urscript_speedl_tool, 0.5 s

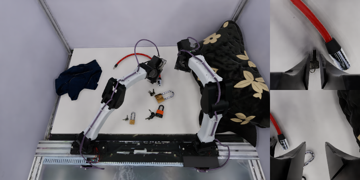R 259 814 611, 20 83 52, 94 -1 -34, 41. L 96 947 630, 33 83 45, 80 0 -60, 18. Camera 965, -4 87 50, 100 4 0

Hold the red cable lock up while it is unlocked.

speedl(in_tool([0.000, 0.000, 0.000, 0.00, 0.00, 0.00]), a=5) # right
rq_move(132) # right
speedl(in_tool([0.041, -0.002, -0.133, 0.00, -0.03, 0.00]), a=5) # left
rq_move(203) # left
